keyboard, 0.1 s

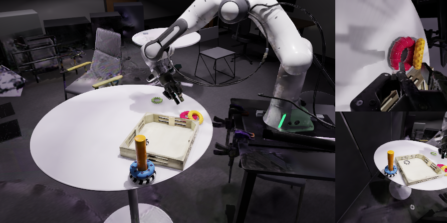R 63 656 1165, 54 73 -42, 58 -68 -45, 35. Camera 741, 0 53 85, 100 0 0

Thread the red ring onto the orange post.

> a1 x1
